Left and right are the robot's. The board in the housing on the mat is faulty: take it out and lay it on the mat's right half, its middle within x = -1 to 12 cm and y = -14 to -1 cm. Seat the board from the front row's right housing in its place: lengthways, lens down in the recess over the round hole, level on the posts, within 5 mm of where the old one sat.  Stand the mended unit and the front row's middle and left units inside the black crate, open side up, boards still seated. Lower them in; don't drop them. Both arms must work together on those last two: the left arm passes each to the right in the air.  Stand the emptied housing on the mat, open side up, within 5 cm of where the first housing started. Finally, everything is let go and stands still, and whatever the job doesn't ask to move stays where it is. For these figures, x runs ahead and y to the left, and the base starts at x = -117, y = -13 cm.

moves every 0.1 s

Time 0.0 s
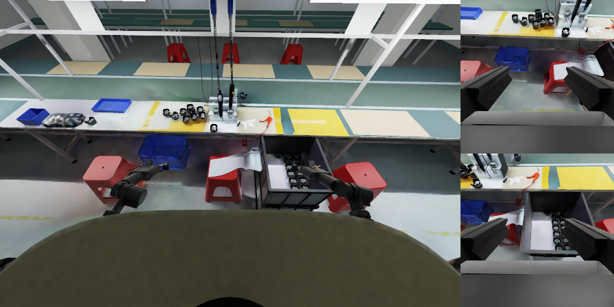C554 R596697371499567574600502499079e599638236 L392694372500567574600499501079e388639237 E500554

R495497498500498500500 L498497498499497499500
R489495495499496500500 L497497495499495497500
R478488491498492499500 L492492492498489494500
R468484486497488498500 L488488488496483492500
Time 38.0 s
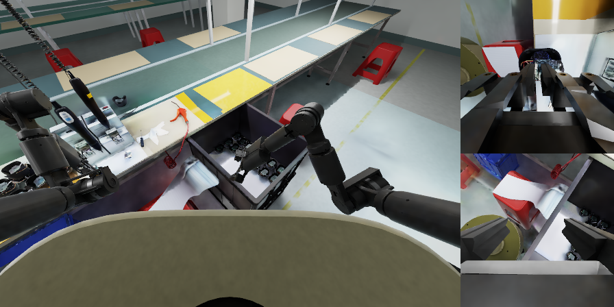C554 R500644331451586513523499597079e585614289 L348652332499600502434497575009e384611290 E500554

hold
hold
L501504499500498500500
L502507498
L501511498500498500500
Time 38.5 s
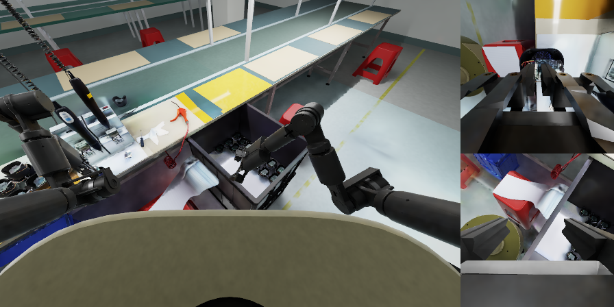C554 R500644331451586513523499597079e585614289 L349654331499600502433498574009e385612289 E500554

L501514498500497500500
L501513498
L500510499
L500505500
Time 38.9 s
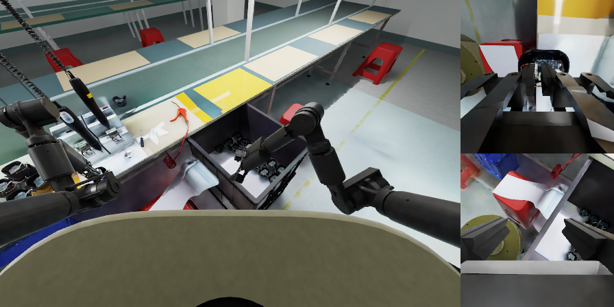C554 R500644331451586513523499597079e585614289 L349658331498600502431497572009e386614287 E500554

hold
hold
hold
L500502500
L500503500
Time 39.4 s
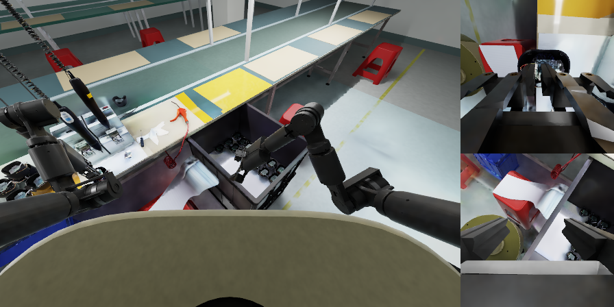C554 R500644331451586513523499597079e585614289 L349659331498600502431497572009e387614287 E500554

L500503500
L500503500
L500503500
L500503500
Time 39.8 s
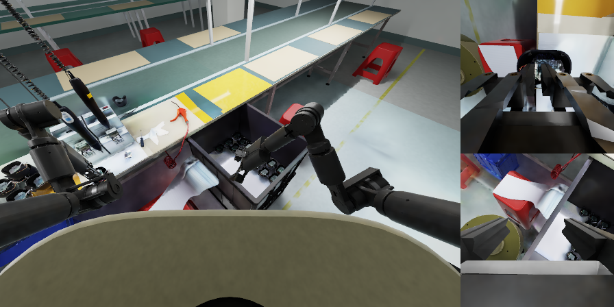C554 R500644331451586513523499597079e585614289 L349660331498600502431497572009e387615286 E500554

L500503500
L500504500
L500504500
L500503500
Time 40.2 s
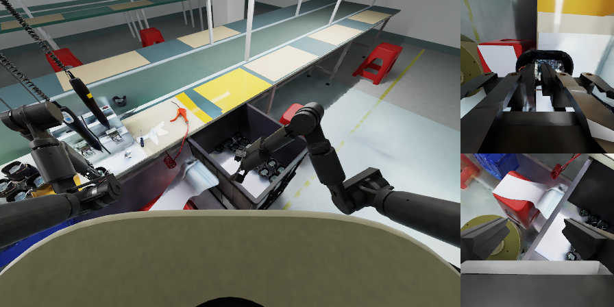C554 R500644331451586513523499597079e585614289 L349661331498600502431497572009e387615286 E500554

L500503501
L501503501
L501503500
L500503500
